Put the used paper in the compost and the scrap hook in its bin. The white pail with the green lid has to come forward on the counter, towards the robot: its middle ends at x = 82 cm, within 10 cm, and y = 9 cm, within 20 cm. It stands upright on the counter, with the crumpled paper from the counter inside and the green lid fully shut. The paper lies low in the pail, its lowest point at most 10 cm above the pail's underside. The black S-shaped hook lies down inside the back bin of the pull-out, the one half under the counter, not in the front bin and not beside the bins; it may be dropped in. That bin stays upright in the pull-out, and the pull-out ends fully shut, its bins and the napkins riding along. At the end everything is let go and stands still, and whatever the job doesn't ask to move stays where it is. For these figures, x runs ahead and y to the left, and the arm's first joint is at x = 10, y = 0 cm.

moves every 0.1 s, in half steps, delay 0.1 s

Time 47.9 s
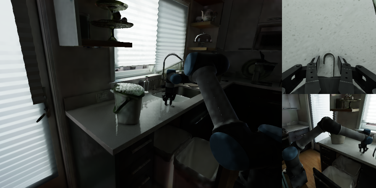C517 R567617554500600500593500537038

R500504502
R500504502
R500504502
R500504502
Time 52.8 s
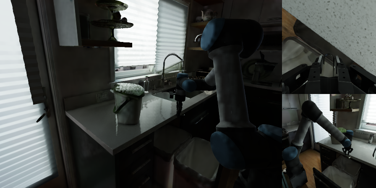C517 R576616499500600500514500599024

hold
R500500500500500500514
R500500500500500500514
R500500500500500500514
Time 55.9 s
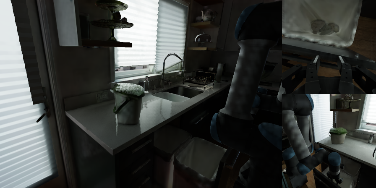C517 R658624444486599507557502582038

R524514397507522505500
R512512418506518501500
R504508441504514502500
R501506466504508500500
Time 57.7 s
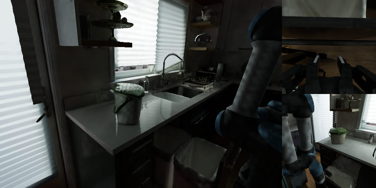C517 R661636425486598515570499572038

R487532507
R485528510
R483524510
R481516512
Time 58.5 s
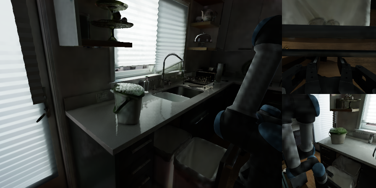C517 R656642429486598514570500572038

R476502522500500502500
R474502525
R472502525502500504500
R472502525
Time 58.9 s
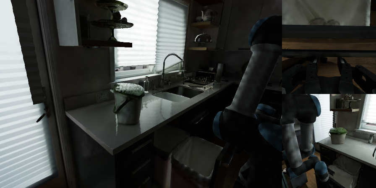C517 R653642433485598514570500572038

R472502525
R472502525
R476502522502500502500
R476502522
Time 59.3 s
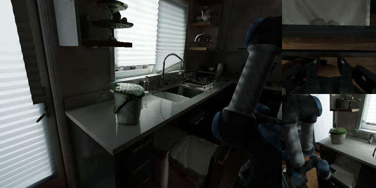C517 R648642437485598515570500571038

R474502523502500504500
R472502525
R472502525
R472502525502498502500
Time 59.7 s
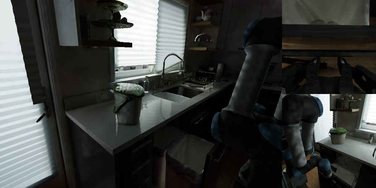C517 R644642441484597517570500571038

R472502525
R472502525502498504500
R476502522
R476502522
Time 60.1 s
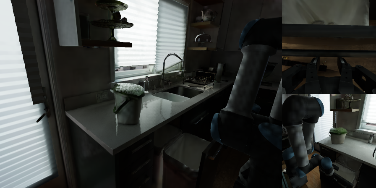C517 R640642445482597518570500572038

R474502523502500502500
R472502525
R472502525
R472502525500500504500
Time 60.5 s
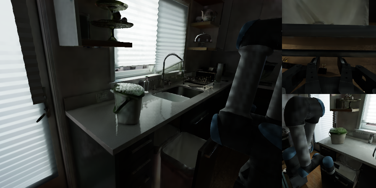C517 R636642449482597519570499572038

R472502525
R472502525
R476502522
R476502521502500502500
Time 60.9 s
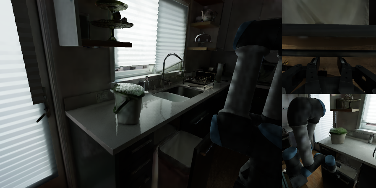C517 R631642453481596519570500571038

R476502522
R472502525
R472502525502498502500
R472502525
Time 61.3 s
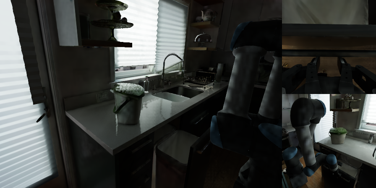C517 R627642457480596520570500571038

R472502525502500504500
R472502525
R476502521
R476502521
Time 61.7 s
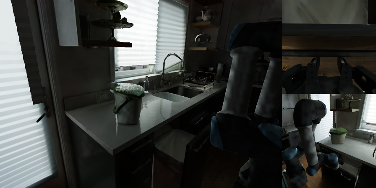C517 R623642461479595521570500571038

R474502523502498502500
R472502525
R472502525
R472502525502500502500
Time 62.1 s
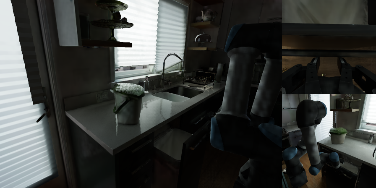C517 R619642465478595522570500572038

R472502525
R472502525502500504500
R476502521
R476502521
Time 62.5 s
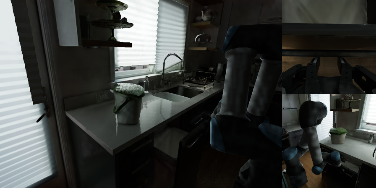C517 R615642469477595523570500572038

R474502523
R472504525502500502500
R472504525
R472502525
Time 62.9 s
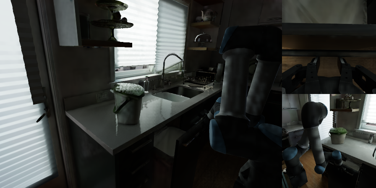C517 R612642473477594524570500571038

R472502525500498502500
R472502525
R476502521502500504500
R474502521
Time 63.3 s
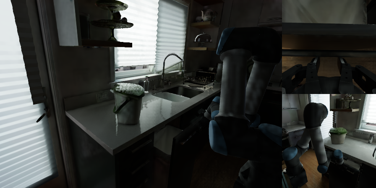C517 R607642477476594524570500572038

R474502521
R472502525
R472502525500498502500
R472502525
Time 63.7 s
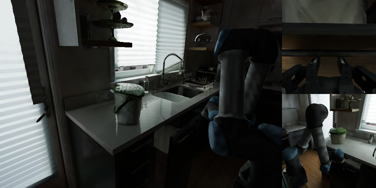C517 R603642481475594525570500571038

R472502525502498504500
R472502525
R476502521
R474502521
